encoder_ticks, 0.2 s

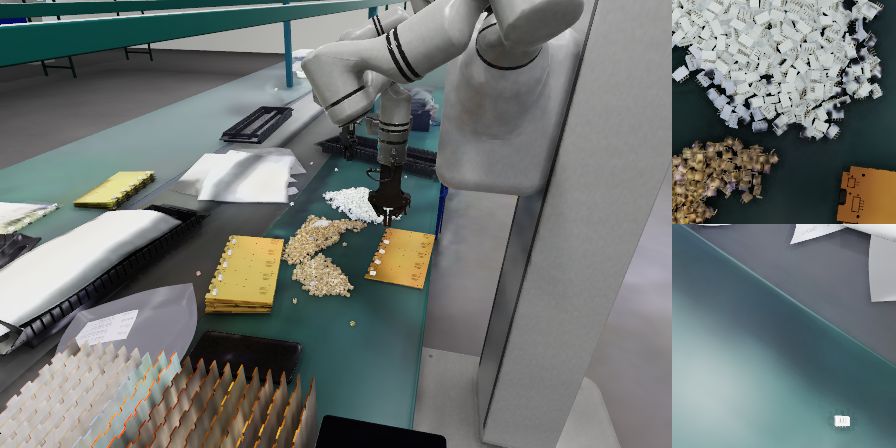R joints 43 64 -142 -62 -88 -66 156, 342 -396 44, 1 -1 -100, 57 -82 1, 16. L joints -70 -117 142 99 122 95 -202, 162 1 50, 0 0 -100, -99 -11 0, 4. Camera 66 803 479, 22 -85 -48, -97 -25 0
2533,2773,433,1337,1049,1301,3821,16,1252,720,3659,3174,3434,3126,-251,4

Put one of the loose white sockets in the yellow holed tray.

2534,2775,434,1338,1049,1302,3821,17,1252,721,3659,3174,3434,3127,-251,0
